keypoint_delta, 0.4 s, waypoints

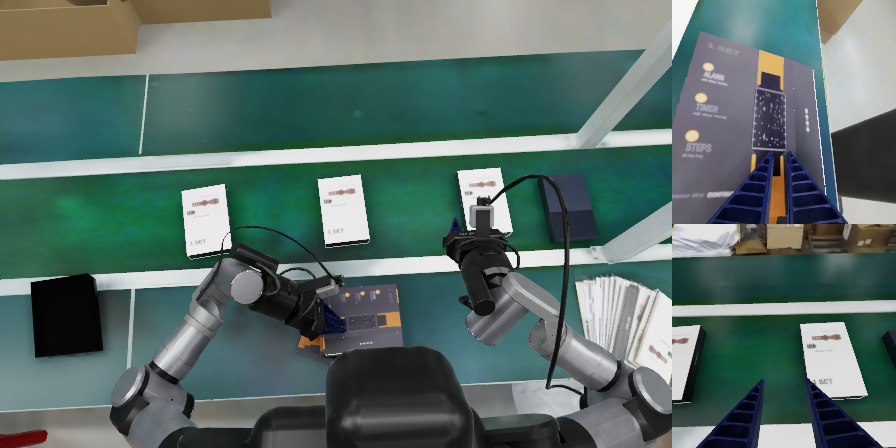R 261 1075 387, -4 57 82, 100 0 6, 38. L -2 1191 182, 77 60 -21, 8 -42 -90, 15. Camera 1281, -1 94 33, 100 1 0

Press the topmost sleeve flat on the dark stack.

R499500499436501497566501504 L458443507504476448496524548
